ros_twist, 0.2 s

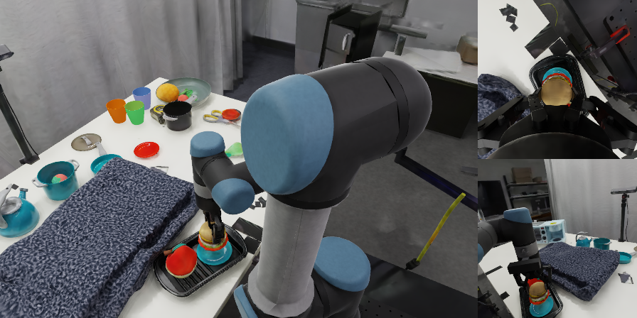R 340 -63 103, 0 0 -100, -76 65 0, 60. Camera -49 472 892, 38 -67 -64, -87 -50 0

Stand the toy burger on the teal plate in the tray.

twist: {linear: {x: 0.006, y: -0.008, z: -0.002}, angular: {x: 0.00, y: 0.00, z: 0.00}}
gripper: {position: 0.020}
